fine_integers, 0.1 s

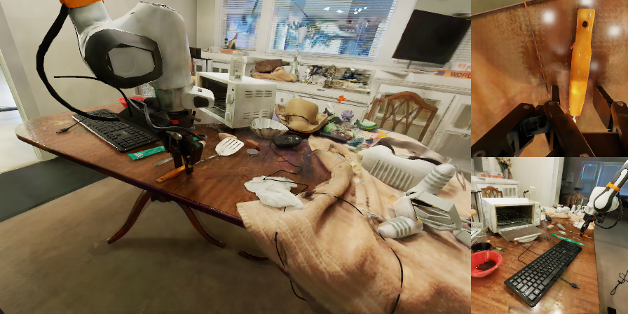R 470 -283 15, 13 -1 -99, 15 99 1, 40. Camera 110 -599 294, 81 37 -45, 46 -88 9
47038,-28342,1492,2275,30068,-12,3987

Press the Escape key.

47164,-28143,4555,2287,30080,-2,4039
